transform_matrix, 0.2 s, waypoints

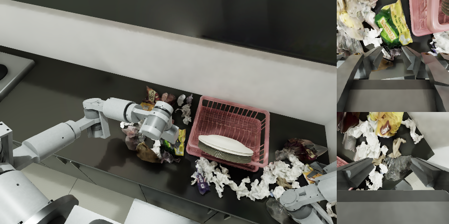R 399 -492 162, 0 -3 -100, -70 -71 2, 74. L 393 125 126, 13 1 -99, -17 -99 -4, 42. Camera 15 -10 981, 53 18 -83, 33 -94 0
right matrix: 0.711 -0.704 -0.004 0.399 -0.703 -0.710 -0.027 -0.492 0.016 0.022 -1.000 0.162; gripper: 0.074
left matrix: 0.977 -0.165 0.135 0.393 -0.168 -0.986 0.014 0.125 0.131 -0.037 -0.991 0.126; gripper: 0.042

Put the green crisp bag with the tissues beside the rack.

right matrix: 0.710 -0.704 -0.004 0.399 -0.704 -0.710 -0.027 -0.492 0.016 0.022 -1.000 0.162
left matrix: 0.996 -0.019 0.085 0.359 -0.020 -1.000 0.005 0.104 0.085 -0.007 -0.996 0.125; gripper: 0.067
